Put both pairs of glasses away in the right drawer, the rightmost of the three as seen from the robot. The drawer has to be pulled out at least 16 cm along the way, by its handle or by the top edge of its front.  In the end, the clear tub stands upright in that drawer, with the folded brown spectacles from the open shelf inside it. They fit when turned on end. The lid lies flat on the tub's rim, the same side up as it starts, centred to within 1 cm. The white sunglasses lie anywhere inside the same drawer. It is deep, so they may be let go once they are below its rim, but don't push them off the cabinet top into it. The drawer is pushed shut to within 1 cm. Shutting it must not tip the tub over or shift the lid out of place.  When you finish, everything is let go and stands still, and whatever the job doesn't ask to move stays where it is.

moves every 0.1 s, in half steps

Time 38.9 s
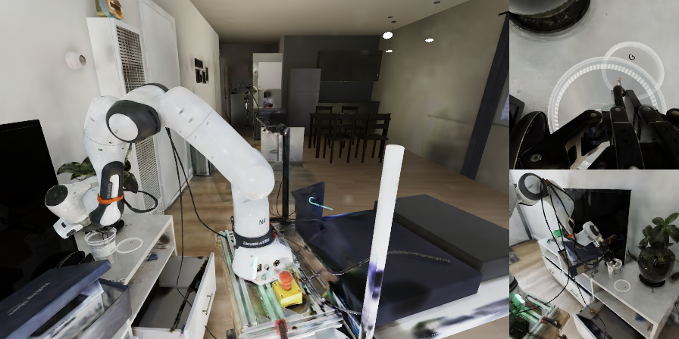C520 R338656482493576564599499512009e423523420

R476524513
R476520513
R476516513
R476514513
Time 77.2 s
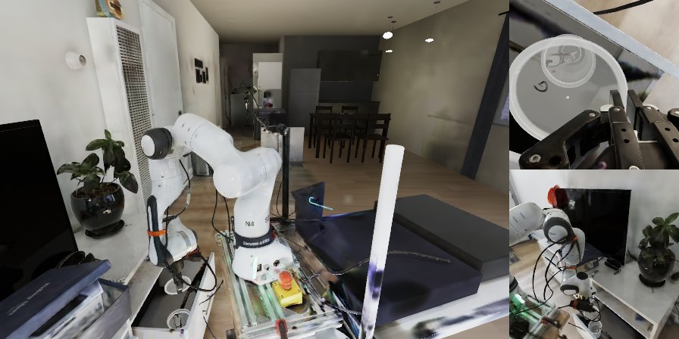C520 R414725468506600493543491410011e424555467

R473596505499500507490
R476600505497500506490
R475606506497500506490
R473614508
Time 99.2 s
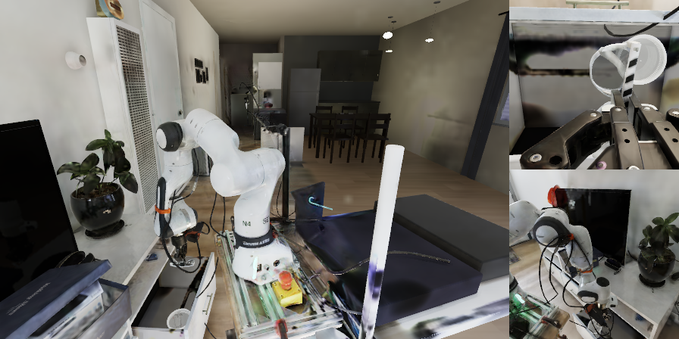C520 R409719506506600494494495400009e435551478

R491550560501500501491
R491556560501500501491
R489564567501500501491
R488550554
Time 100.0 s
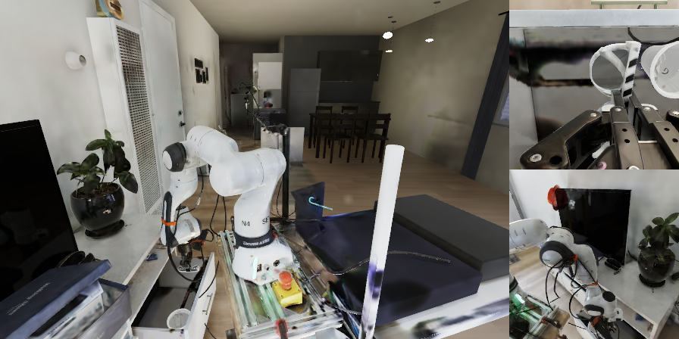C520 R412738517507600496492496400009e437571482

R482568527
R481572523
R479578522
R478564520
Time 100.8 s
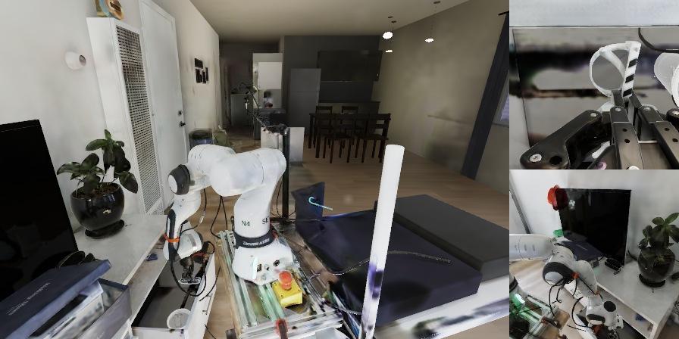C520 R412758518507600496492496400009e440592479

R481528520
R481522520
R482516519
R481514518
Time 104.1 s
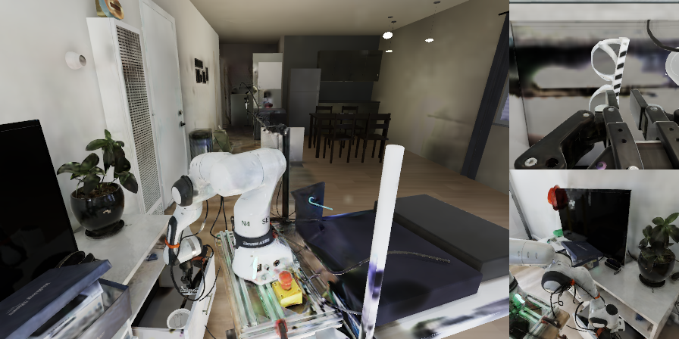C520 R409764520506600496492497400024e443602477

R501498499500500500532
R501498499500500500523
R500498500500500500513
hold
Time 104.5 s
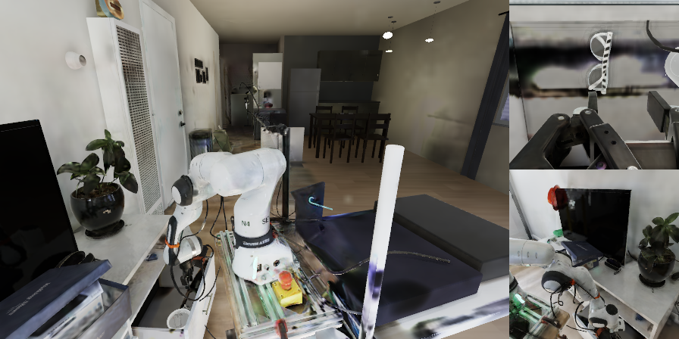C520 R409764520506600496492497400052e443601477

hold
hold
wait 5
R500454494497506494500
R500408489493512487500
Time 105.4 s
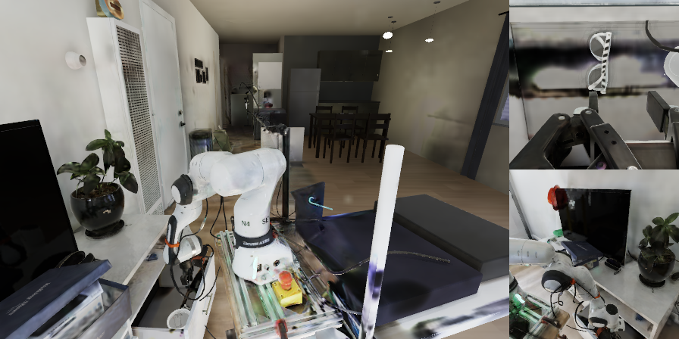C520 R409763520506600496491496400051e442598477

R502366480490518482500
R505338472487520476500
R531360452485518472500
R557392436485516469500
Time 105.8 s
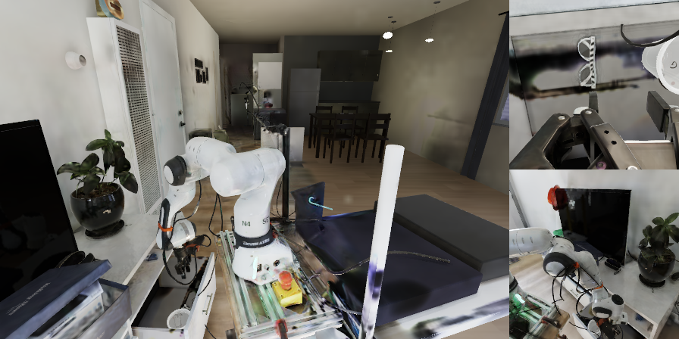C520 R408744517514598488482490402051e436581480

R575426425488516469500
R584458422491514469500
R584476425492512471500
R580484430492510471500
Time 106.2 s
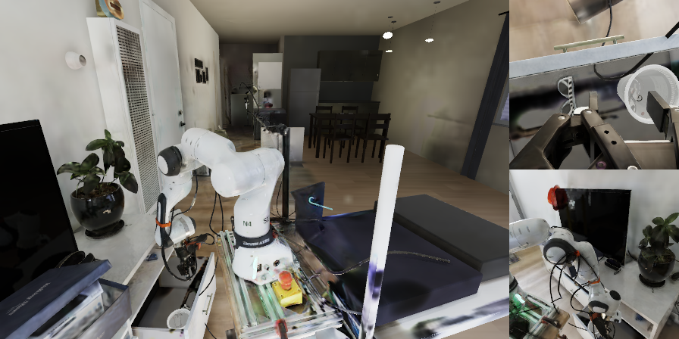C520 R418738506525595480476487404051e433571478

R555488453495506479500
R557488469498506482500
R564490475500506486500
R578490475500506486500
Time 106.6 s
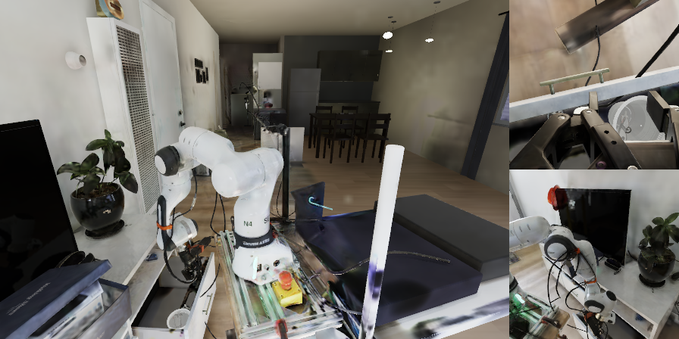C520 R430738496535590475472485405051e431570476

R560492485500506489500
R555514497503504494500
R550536506
R541540511
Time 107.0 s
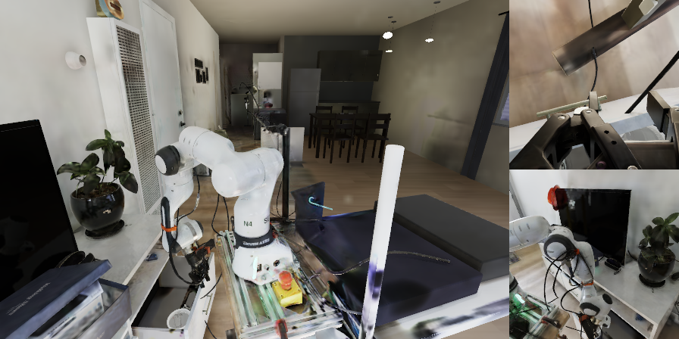C520 R439738493538588473470485406051e431570476

R526568516
R512590519
R498586523
R478578526507500504500
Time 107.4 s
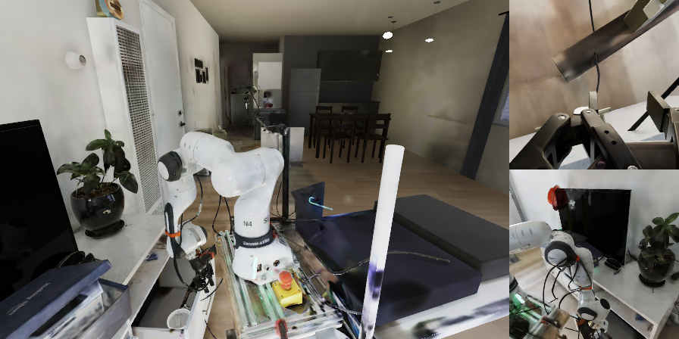C520 R443745492539588473469485406051e432576477

R463566528507500507500
R454550528507500507500
R450540524507502507500
R451532520507502507500
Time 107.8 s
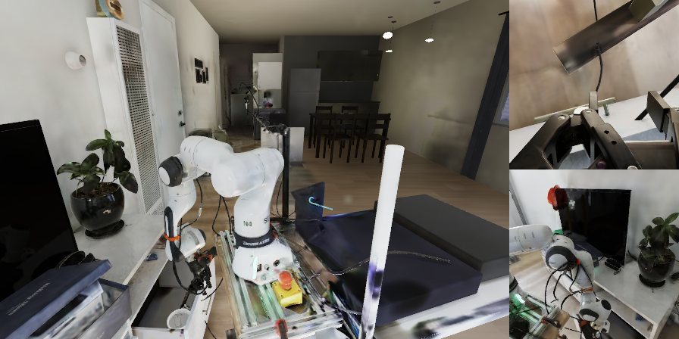C520 R439749493537589474470485406051e433580477

R452528518507504507500
R451526517510504510500
R447526519512504514500
R436526519515506519500
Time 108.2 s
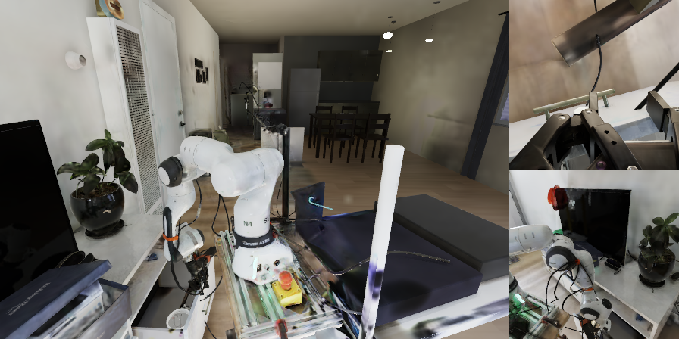C520 R436750494534591476470486406051e433580476

R421526519518508525500
R407524520519508529500
R400520519519508532500
R392518519521508536500
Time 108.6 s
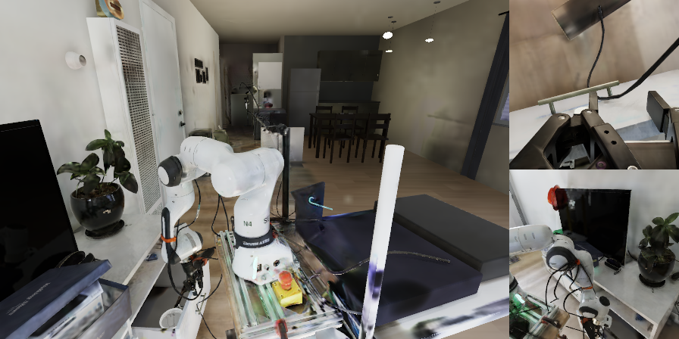C520 R426751495524595482470490405051e432580476

R386516519521508539500
R386514519522508540500
R386512519522506540500
R389512519522506540500
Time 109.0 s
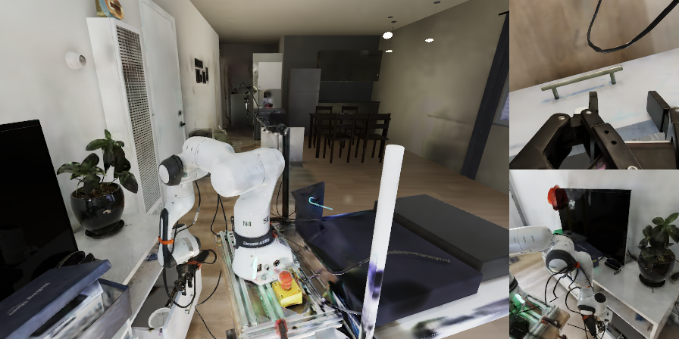C520 R412751496506599491469493405051e434582477

R389510519521504542500
R392510519520504540500
R392512522521502539500
R396514526519502535500
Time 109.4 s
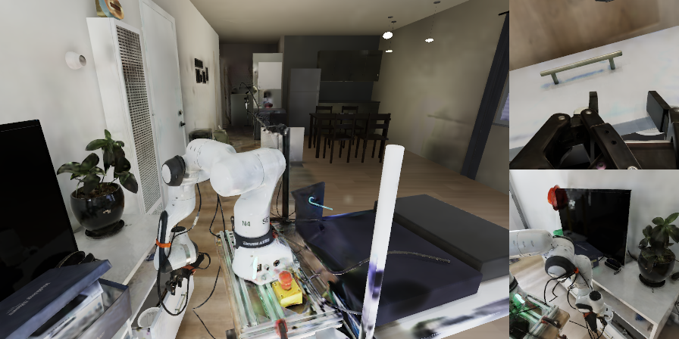C520 R399750496488599499468496405051e436585478

R400516527519500532500
R423518526513500524500
R431518526510500518500
R440518526509500514500
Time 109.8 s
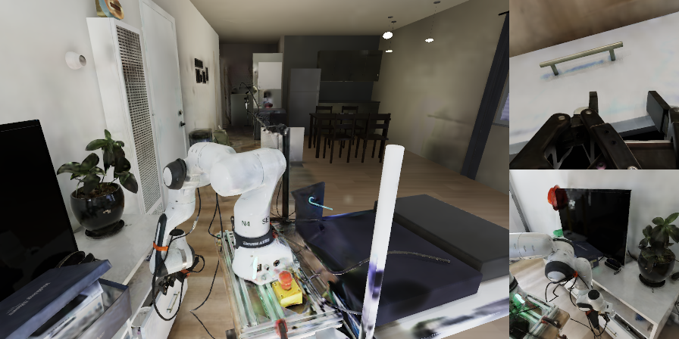C520 R389750497479598503467496406051e436589478

R454518525509500511500
R454518525509498511500
R454518525509498511500
R454518525507498510500
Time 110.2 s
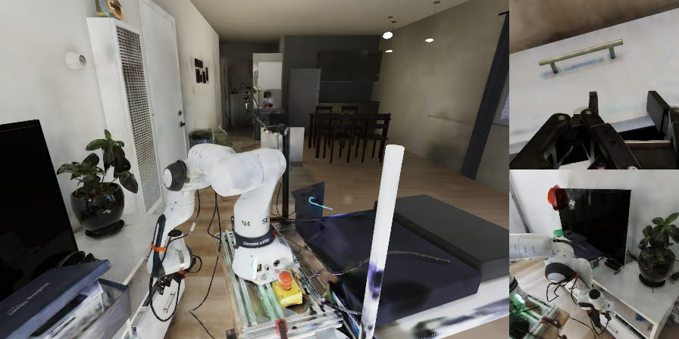C520 R384750497476597504467496406051e437590477

R463518525509498508500
R464518524507500507500
R467518524507498507500
R465518522507498507500
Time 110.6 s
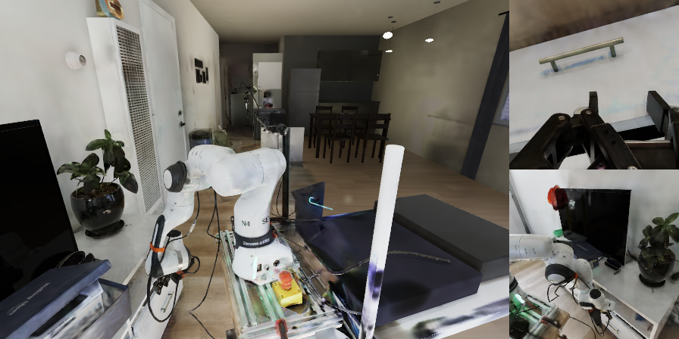C520 R382750497474597504467496406051e437591476

R464518521507498507500
R461516521507498507500
R461516521507498507500
R461514521507498507500
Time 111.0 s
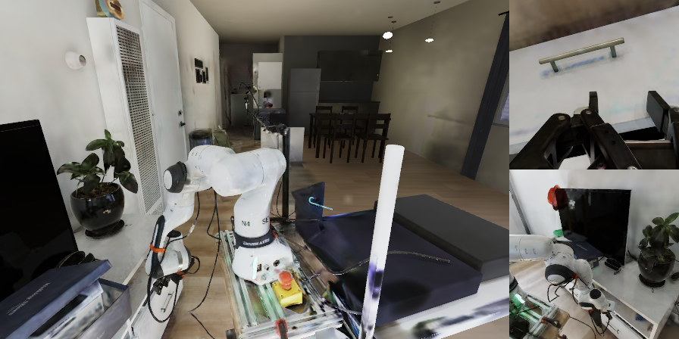C520 R382751498474597505468496405051e437592476

R461514521507500507500
R461512521507500507500
R461512521507500507500
R461512521507500507500
R461512521507500507500
R461512521507500507500
R486498515506500503536
R513484509506500500536
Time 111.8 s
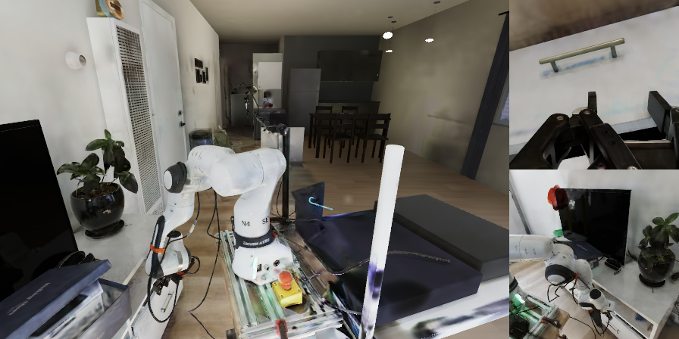C520 R382751498474596505468496405058e437591477

R534472502506500497534
R556440495504498490524
R578412491501496482515
R581382499499496477505
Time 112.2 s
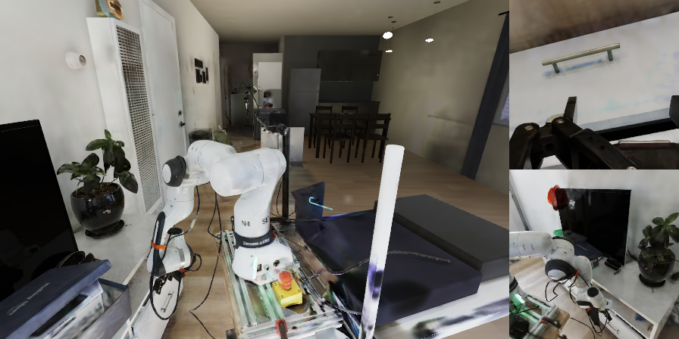C520 R386744496476597505469497405087e436583478

R575360505498494476500
R567346505498494473500
R564344502496494472500
R561342500496494472500
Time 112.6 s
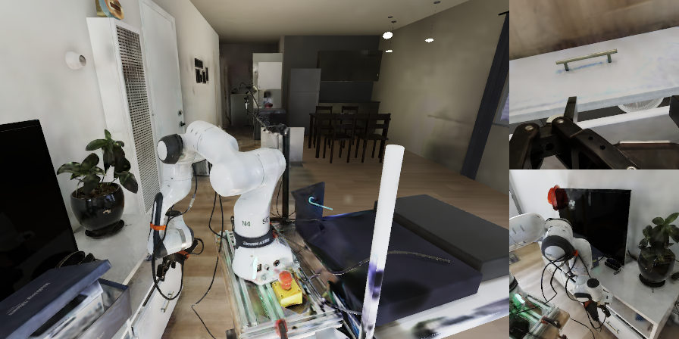C520 R393724496485599502474498404087e433561478

R558344500496494472500
R548386501498498479500
R535428503500500486500
R523468505500502492500
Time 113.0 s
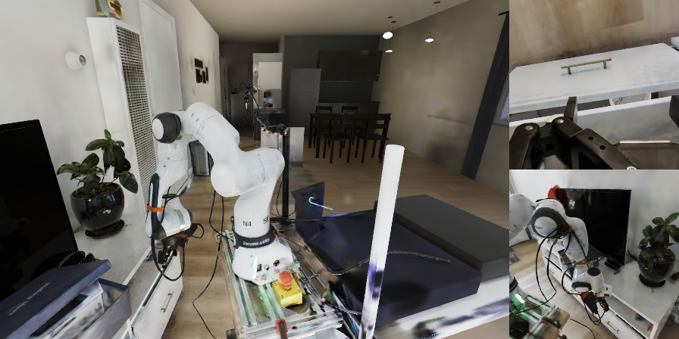C520 R397708495493600499477498403087e433542474

R517492508501504493500
R512504514503504494500
R506504517504504496500
R499502516
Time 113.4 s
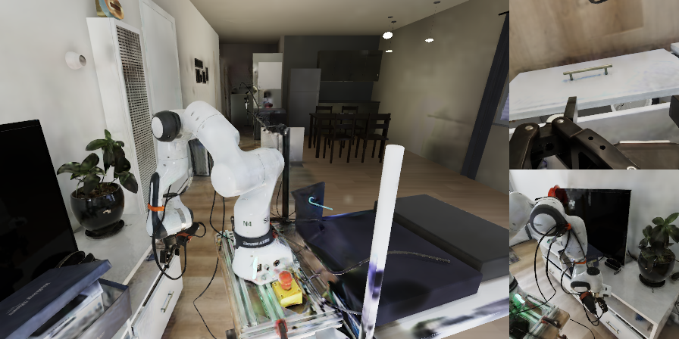C520 R400707495495600500476499403087e433541473

R493502510
R490502507
R490502507
R495502506
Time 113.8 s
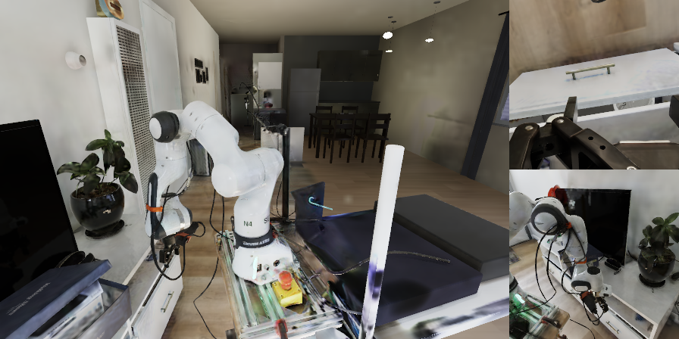C520 R399707496495600501475500403087e432541471

R499502504
hold
hold
hold
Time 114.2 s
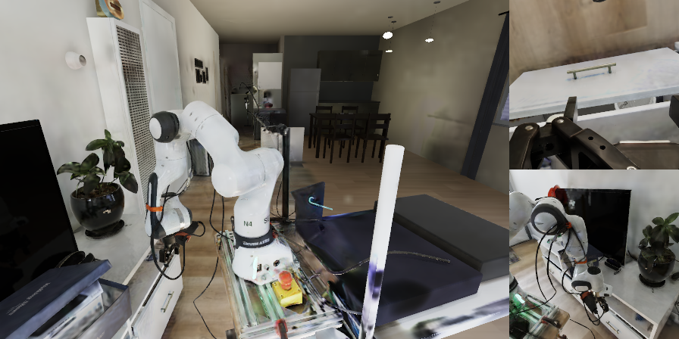C520 R399707496495600501475500403087e432541471

hold
hold
hold
hold
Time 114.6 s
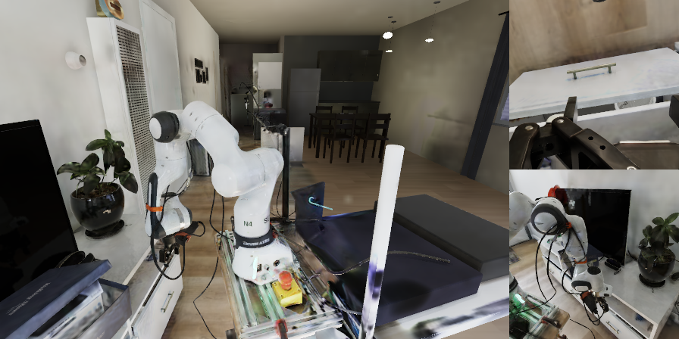C520 R399707496495600501475500403087e432541471

hold
hold
hold
hold
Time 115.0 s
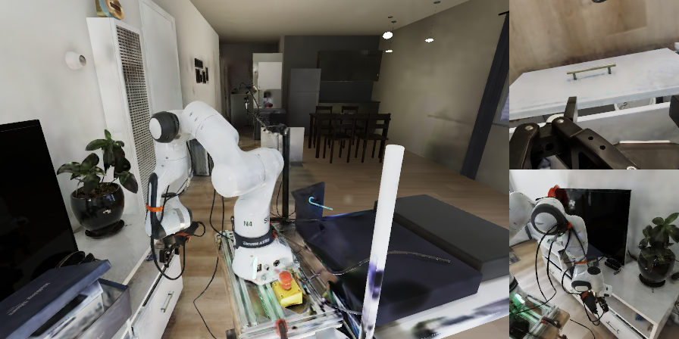C520 R399707496496600501475500403087e432541471

hold
hold
hold
hold
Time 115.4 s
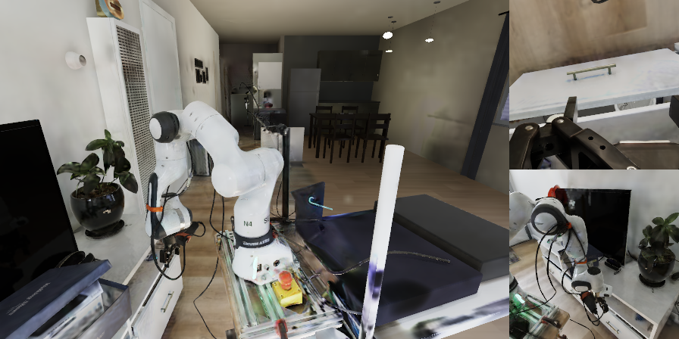C520 R400707496496600501475500403087e432541472

done
